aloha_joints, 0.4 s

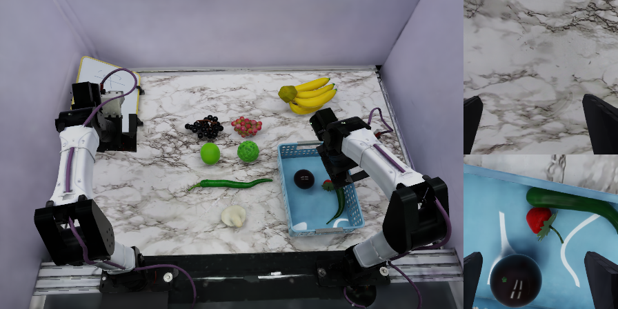R joints 17 89 68 -68 29 93, 272 -276 107, 13 -46 -88, -97 -24 -2, 89. L joints 10 87 80 -56 6 10, 333 355 173, 46 -2 -89, -3 -100 1, 89. Camera -145 47 964, 49 -2 -87, -3 -100 0
[0.180, 1.523, 1.390, -0.971, 0.107, 0.175, 1.00, 0.289, 1.558, 1.186, -1.192, 0.498, 1.617, 0.99]

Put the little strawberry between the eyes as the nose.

[0.180, 1.523, 1.390, -0.971, 0.107, 0.175, 1.00, 0.278, 1.587, 1.093, -1.089, 0.530, 1.594, 1.00]
